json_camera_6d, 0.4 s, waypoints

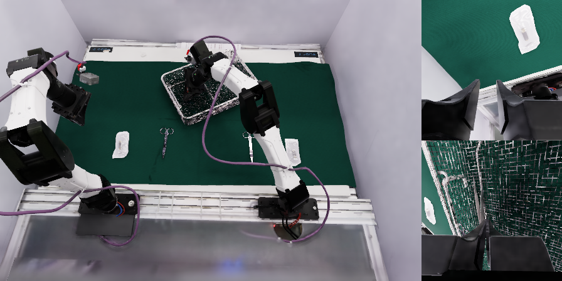R -104 -177 1013, -60 24 77, 79 -2 62, 0. L -442 -68 828, 8 29 95, 91 37 -19, 28. Camera 869, 0 -45 -89
{"right": {"position": [-0.104, -0.177, 1.013], "rotation": [-0.160, -0.971, 0.176, 0.787, -0.018, 0.616], "gripper": 0.000}, "left": {"position": [-0.442, -0.068, 0.828], "rotation": [0.411, -0.881, 0.236, 0.908, 0.371, -0.195], "gripper": 0.028}}

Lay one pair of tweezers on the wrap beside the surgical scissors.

{"right": {"position": [-0.115, -0.186, 1.009], "rotation": [-0.153, -0.980, 0.128, 0.765, -0.036, 0.643], "gripper": 0.000}, "left": {"position": [-0.442, -0.068, 0.828], "rotation": [0.411, -0.881, 0.235, 0.908, 0.372, -0.194], "gripper": 0.028}}
